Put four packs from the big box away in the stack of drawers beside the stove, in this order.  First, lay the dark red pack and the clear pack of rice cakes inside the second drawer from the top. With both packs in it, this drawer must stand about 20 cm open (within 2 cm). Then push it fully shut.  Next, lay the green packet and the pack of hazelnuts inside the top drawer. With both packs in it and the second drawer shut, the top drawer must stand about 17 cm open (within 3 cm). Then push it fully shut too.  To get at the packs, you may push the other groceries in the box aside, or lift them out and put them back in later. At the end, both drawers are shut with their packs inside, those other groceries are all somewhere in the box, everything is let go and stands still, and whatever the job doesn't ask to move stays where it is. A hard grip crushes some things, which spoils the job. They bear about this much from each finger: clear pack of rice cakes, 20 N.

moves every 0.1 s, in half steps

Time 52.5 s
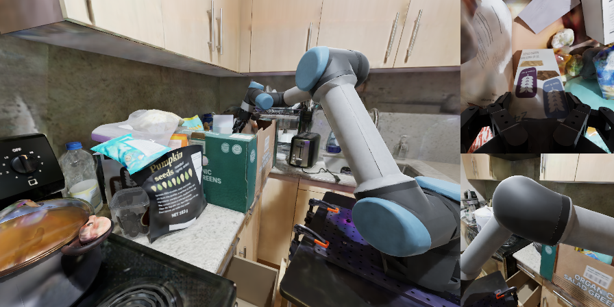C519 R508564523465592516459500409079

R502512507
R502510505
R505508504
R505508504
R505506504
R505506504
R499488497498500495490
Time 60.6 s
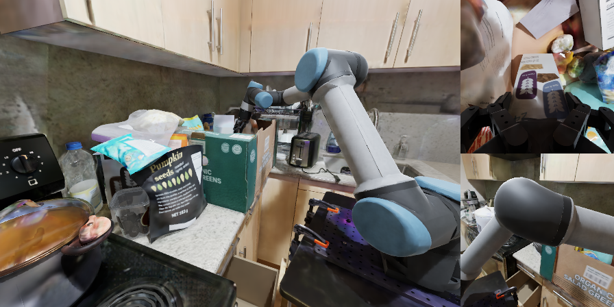C519 R509565523468594514460500408079

R493530508
R494530506
R496526505
R497522503
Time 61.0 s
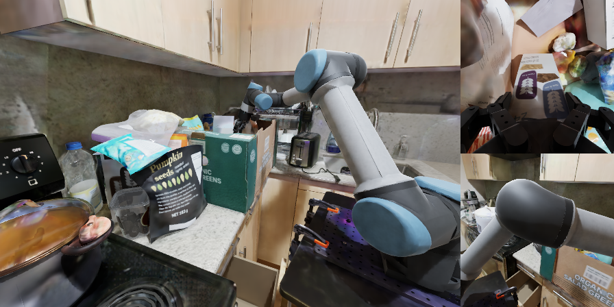C519 R508566523467593514461500408079

R499520502
R499518502
R499518502
R499518502
R499518502
R499516502
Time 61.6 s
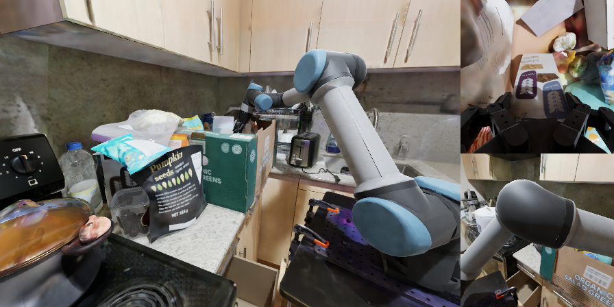C519 R508566523467593514461500408079

R499518502
R499520502
R499522502
R500524500
R500524500
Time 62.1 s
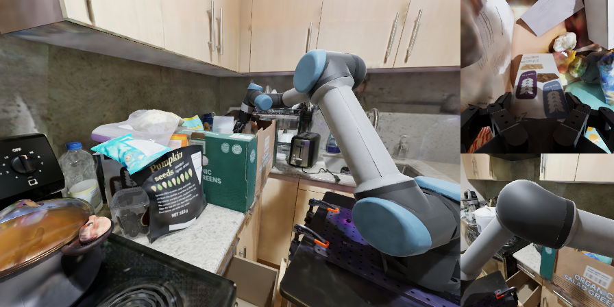C519 R508567523467593514461500408079

R500500500
hold
R501500498
hold
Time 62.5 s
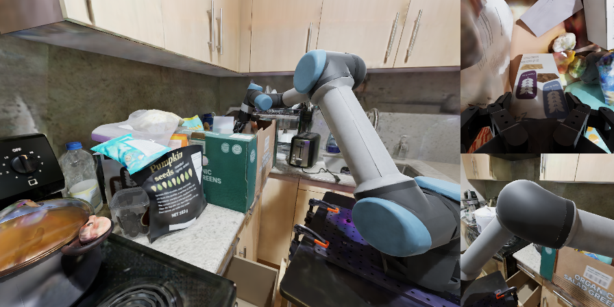C519 R508567523467594514461500408079

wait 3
R498502499502500501490
R499504497504500499490
R499506497
R498506495506500500490
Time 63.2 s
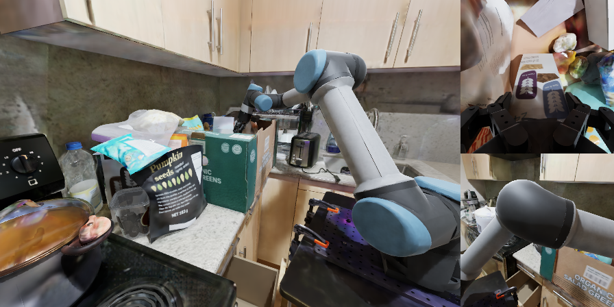C519 R508567523467593514461501408079

R498506495
R496506494
R496506494
R496506494
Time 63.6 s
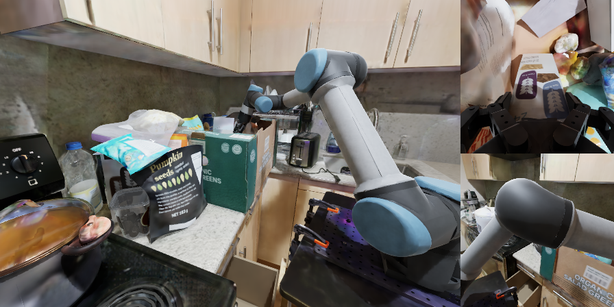C519 R509568523467593516461502408079

R496506494
R495506496
R495506496
R495508496
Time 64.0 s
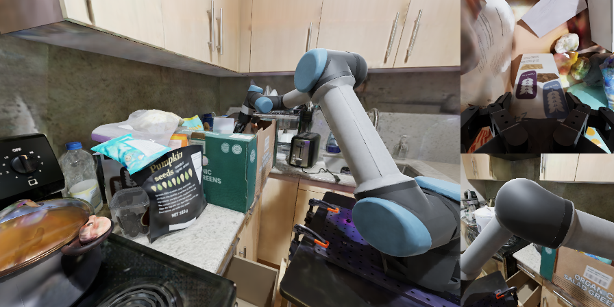C519 R509569523467593516461503408079

R496508494
R496510494
R496510494
R496512494
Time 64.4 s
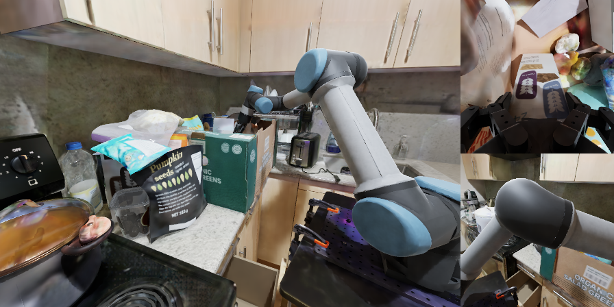C519 R509569523467593517461503408079

R495512496
R495512496
R495512496
R495514496
R496518494
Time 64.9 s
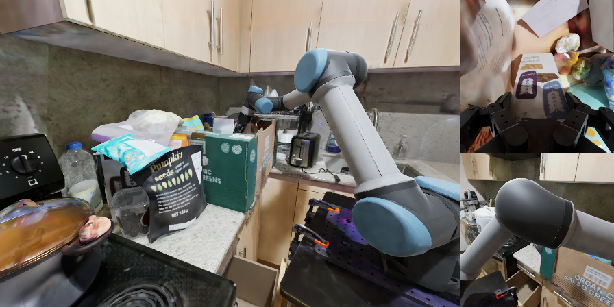C519 R509569523467593517461503408079

R496518494
R496518494
R496516494
R495516496
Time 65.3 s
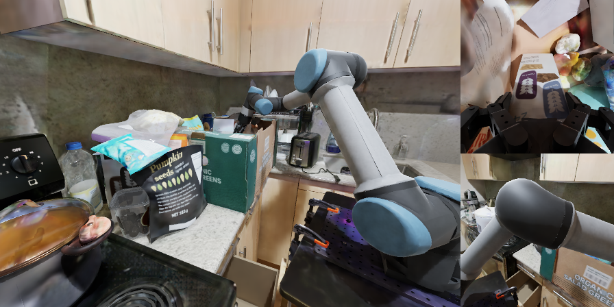C519 R509570523467593517461503408079

R495518496
R495518496
R495516496
R497516497
